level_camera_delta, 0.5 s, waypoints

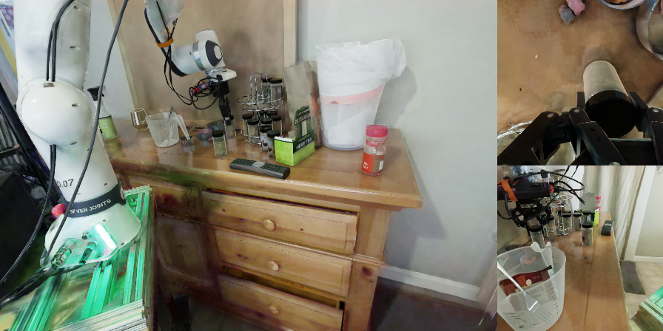R -113 290 1018, 14 99 -1, 1 1 100, 45. Camera 360, -4 45 89, 100 10 0

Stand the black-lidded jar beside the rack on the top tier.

R531316499500547500459
